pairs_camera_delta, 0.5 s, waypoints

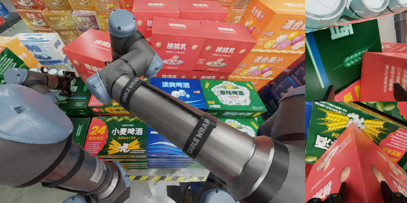R -162 -160 616, -26 17 95, -92 26 -30, 55. L -482 -104 760, 13 -4 99, 21 -98 -7, 87. Camera 1671, 2 -56 -83

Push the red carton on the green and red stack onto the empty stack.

R: position x=+7 y=-9 z=+0 rotation rx=+0.1 ry=-0.8 rz=-1.5 grip=-42 | L: position x=+9 y=+1 z=-1 rotation rx=+0.0 ry=-0.6 rz=-0.9 grip=+1
